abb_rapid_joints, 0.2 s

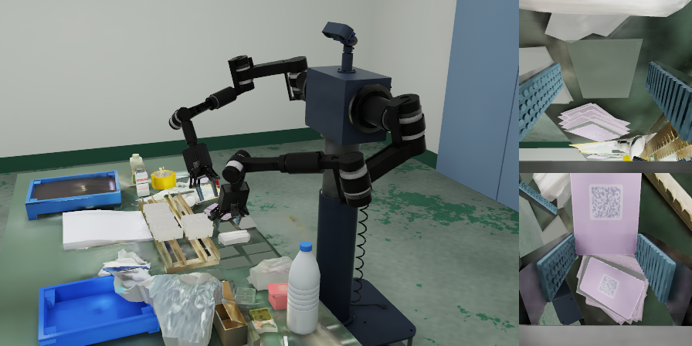R joints -13 60 -54 120 73 -38, 492 -141 90, -12 55 -82, 77 -47 -43, 53. L joints 16 75 -60 81 -59 49, 460 -6 29, 2 -47 -88, 100 2 1, 71. Camera 954 1670 866, -33 -88 -34, -94 35 0
T_ROB_R: MoveAbsJ [-12.9,60.4,-54.2,119.8,73.1,-37.5], vmax, fine, tool0;
T_ROB_R: g_MoveTo 53.1;
T_ROB_L: MoveAbsJ [16.1,75.5,-60.3,80.7,-58.7,49.4], vmax, fine, tool0;
T_ROB_L: g_MoveTo 70.6;

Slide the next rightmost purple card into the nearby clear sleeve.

T_ROB_R: MoveAbsJ [-9.2,59.6,-62.0,107.4,76.2,-42.8], vmax, fine, tool0;
T_ROB_R: g_MoveTo 47.4;
T_ROB_L: g_MoveTo 72.2;
